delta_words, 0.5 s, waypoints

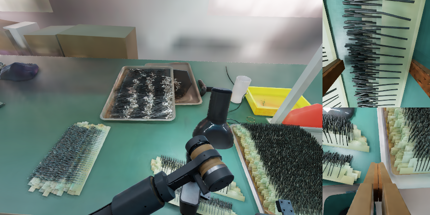R 297 485 131, 8 79 61, 99 -1 -12, 0. L 99 554 198, 7 100 -1, -30 1 -95, 72. Base. Camera 573, 1 64 77, 100 -1 0

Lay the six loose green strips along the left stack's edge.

R right 0 tipaway 0 L right 2 down 7 near 1 tipaway 0 close 1 B500500500
